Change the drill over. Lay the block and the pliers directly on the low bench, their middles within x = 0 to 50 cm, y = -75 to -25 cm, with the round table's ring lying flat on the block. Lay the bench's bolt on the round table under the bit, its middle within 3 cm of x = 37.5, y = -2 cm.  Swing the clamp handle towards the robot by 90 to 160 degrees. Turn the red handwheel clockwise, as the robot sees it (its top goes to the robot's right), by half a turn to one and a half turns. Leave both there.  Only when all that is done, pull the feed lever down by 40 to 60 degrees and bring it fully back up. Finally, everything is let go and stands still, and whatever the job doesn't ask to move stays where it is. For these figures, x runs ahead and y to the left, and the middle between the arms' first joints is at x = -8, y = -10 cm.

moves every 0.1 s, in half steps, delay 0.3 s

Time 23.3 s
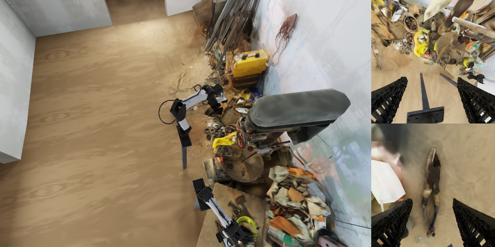C561 R579956223510597479409500458079 L561800437545588487534469411094

R537486571490472509500 L540574492465498480500
R536486565491474507500 L539572494465498480500
R539488559491476505500 L537572494465496480500
R531486531489486502500 L529546495473498481500
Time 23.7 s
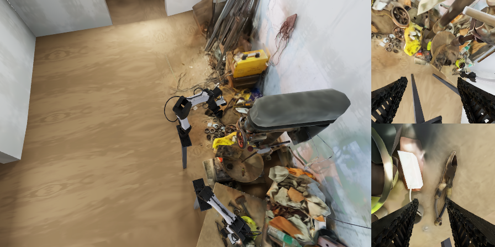C561 R586953235510598480417498444057 L565815437548583474535454418094

R533488536494486501500 L528546492473498481500
R529488545496484499500 L530552491471498481500
R532490562500480500500 L526572488464496482500
R534490576502476498500 L523580483462496484500
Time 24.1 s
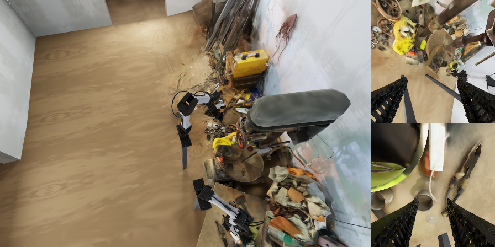C561 R590953246510598482426495433057 L568826437553577465534443425094

R536492577507478497500 L527576486462494482500
R536492579509478493500 L528570488465494480500
R538494579513480492500 L529570486465494478500
R537496581515480492500 L527570486465494478500
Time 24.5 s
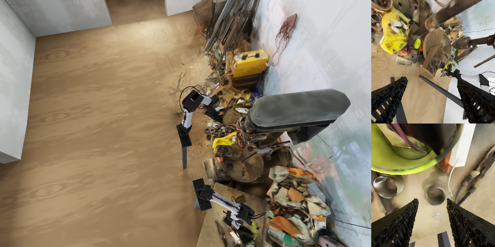C561 R593953257511598485437495423057 L570840436556569454534431436094

R537498581518480491500 L525570484465494478500
R538502579520480491500 L525568482463494478500
R534508578522480491500 L523566482463494478500
R538512575522480491500 L525564482463494476500
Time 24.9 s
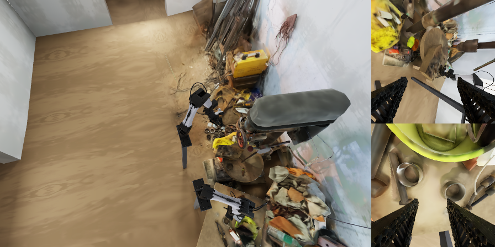C561 R598954269515599493448502415057 L573855435560560447533421448094

R528516567519482495500 L529562484465494476500
R508522560518482499500 L533558487468494474500
R489528555517484505500 L533556483468496474500
R471528542513488508500 L533556473468498474500
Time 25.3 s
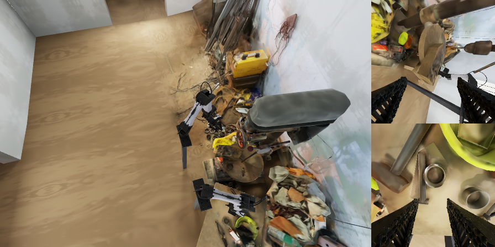C561 R608953278523597503458513410057 L574871431565548441531412463094

R464524533509492510500 L532554463467502476500
R464518524507494509500 L532552455469504479500
R467518519505496509500 L534540451473506479500
R467518517505496509500 L532526451477508482500
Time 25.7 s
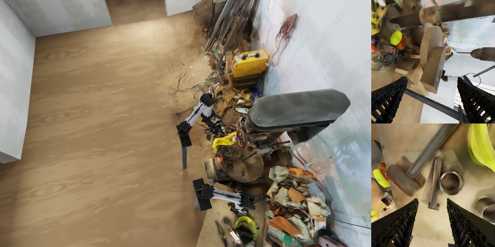C561 R611955283525596509463518409057 L578884429570536438527407476094

R467518517505496509500 L530512452481508483500
R469514515503496507500 L525504459484508485500
R482508509 L515498470486508488500
R493502503 L509496471487508490500
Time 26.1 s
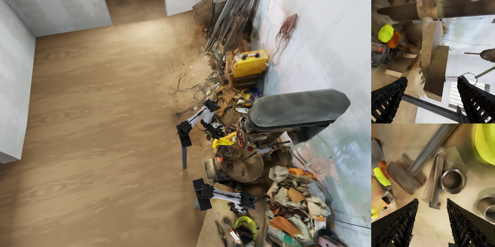C561 R609956284523597511464519409057 L583893422571526435522404485094

L505494470489508492500
L502498464491508494500
L498500463491508494500
L499502467491508494500
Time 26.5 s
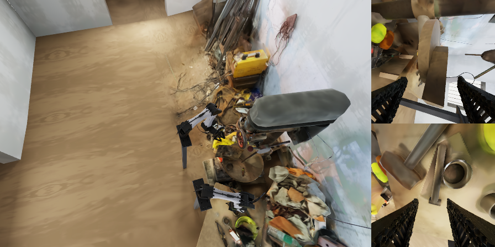C561 R607957286521597512465519408057 L586894420572521434517402487094

L499504471493508495500
L499504471494508497500
L496502475494506497500
L491502478494506497500
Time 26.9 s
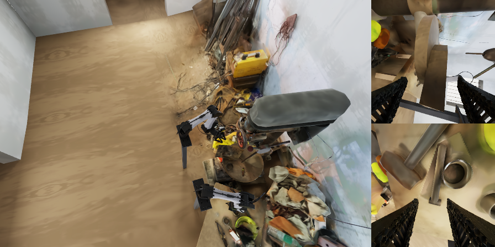C561 R607957286521597512465519408057 L588895417571519432516402489094

L488504484496504499500
L488504486
L490504486
L490504486
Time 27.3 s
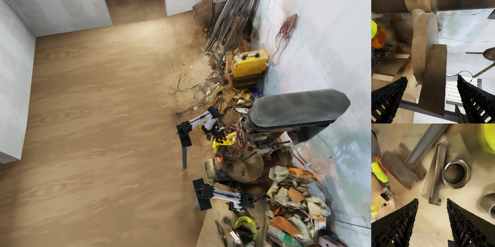C561 R607957286521597512465519408057 L589894415571517431515402490094

L490504486
L490504488
L493502493
L495498495
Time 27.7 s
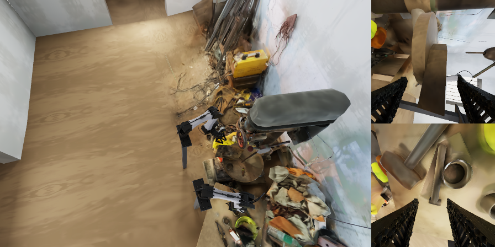C561 R607957286521597512465519408057 L588895415570517431515402490094

L497498495
hold
hold
hold
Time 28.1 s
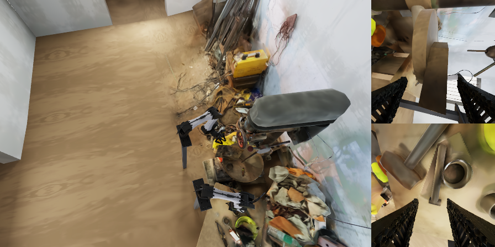C561 R607957286521597512465519408057 L587895414570517430514401491094

hold
R500500500495504503500
R500502500489506504500
R498502498485510508500
R496504497480512509500
R495504493480514511500
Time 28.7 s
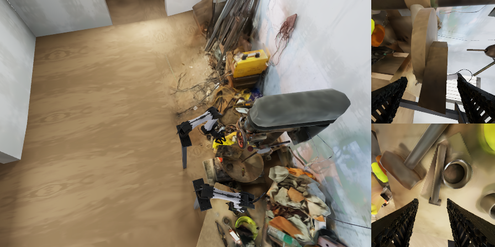C561 R607957286521597511465518408057 L587895414569516430514401491094

R498504489478516511500
R502508488478516509500
R506514487481516507500
R502512488485514506500
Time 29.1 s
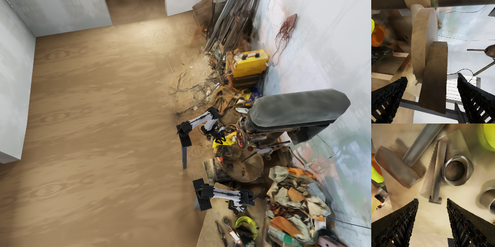C561 R605957287517598504463510408057 L587895414569516430514401491094

R492518489489512506500
R485520490491510507500
R489520492493508505500
R493520493493506503500
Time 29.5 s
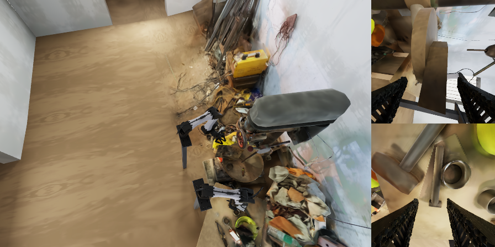C561 R607958286516599498459505409057 L587895414569516430514401491094

R497520493493506503500
R501518494493506503500
R499518496493506503500
R497520495495506503500
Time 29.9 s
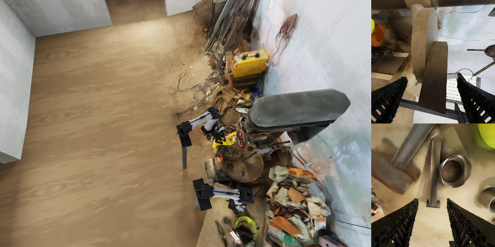C561 R606961286516599497458504409057 L587895413569516430514401491094

R495518495495506503500
R493520495495506503500
R493520495495506503500
R497518495495506503500
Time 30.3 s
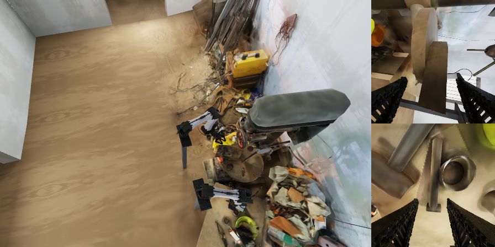C561 R607964286516599497458504409057 L587895413569516430514401491094

R499518494495506503500
R499518494495506503500
R497518493495506503500
R495518495495506503500
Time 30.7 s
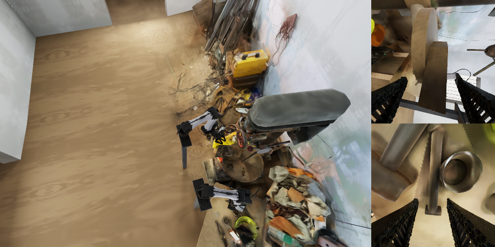C561 R606966286515599497458503409057 L587895413569516430514401491094

R493520495495506503500
R495518495495506503500
R495518495495506503500
R500500500500500500500
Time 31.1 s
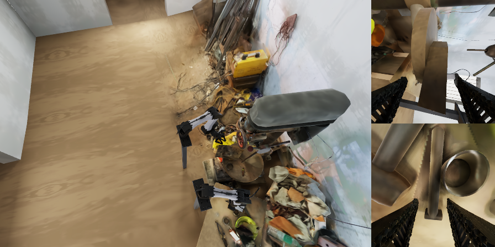C561 R606969286516599497458503409057 L587895413569516430514401491094

hold
R496498499
R500496500
R502494500
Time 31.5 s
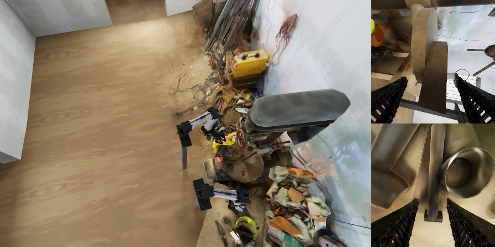C561 R606969286514599497458503409057 L587895413569516430514401491094

R504492501
R508490501
R508490501
R508490501
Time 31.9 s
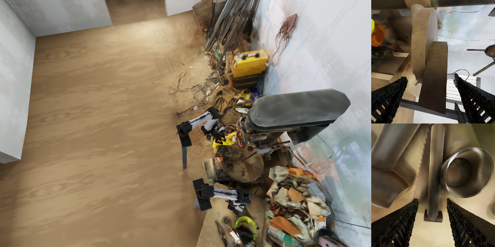C561 R606969286516599497458503409057 L587895413569516430514401491094

R506490501
R506490501
R510490500
R516490501
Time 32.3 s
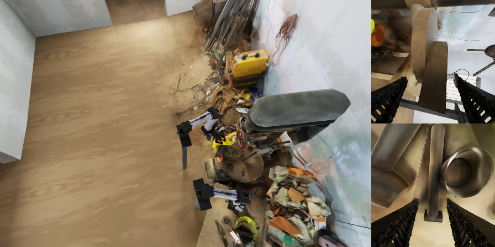C561 R606969286516599496458504409057 L587895413569516430514401491094

R518492501
R520492499
R522492500
R520494499
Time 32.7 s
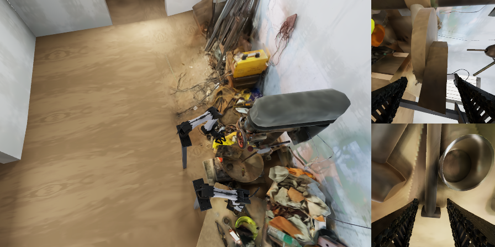C561 R603969286514599497458503409057 L587895413569516430514401491094

R514496500
R510498502
R506500501
R506500499
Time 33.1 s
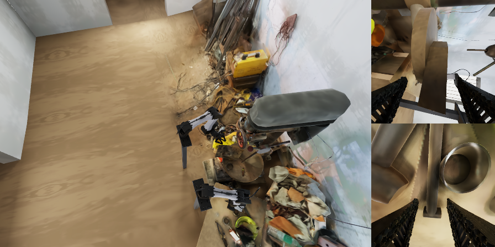C561 R605968286514599497458503409057 L587895413569516430514401491094

R504500499
hold
hold
hold
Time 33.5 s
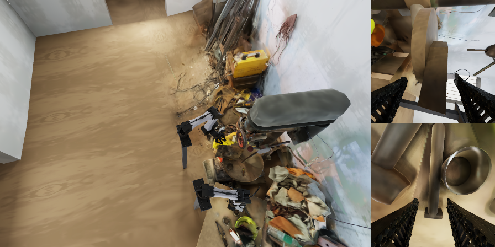C561 R606968286515599497459503409057 L587895413569516430514401491094

R500500500500502502460 L501500482500506500500
R500500498500502502460 L500500462500512500500
R500500500500500502462 L500502447500516500500
R498500500500500500481 L499502445500516500500
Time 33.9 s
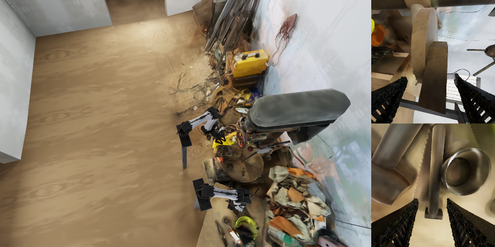C561 R606968286515599497459503409038 L587895413569516430514401491094

R498500500500500500482 L498502451500514500500
R498500500500500500482 L497500455500512500500
R508472501499500496490 L496498461500512500500
R516444503495498493490 L498498463500510498500
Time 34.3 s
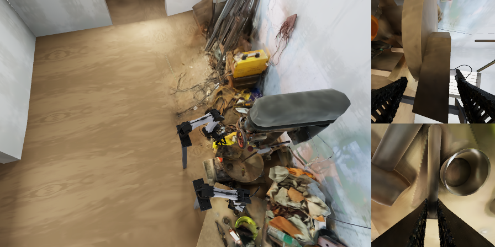C561 R606968286515599496458503409019 L587895404562516423513401490094

R524440502496498489490 L500498478500506498500
R540426501493498483490 L502498490
R551416498492500476490
R549408496490500474490 L503498505
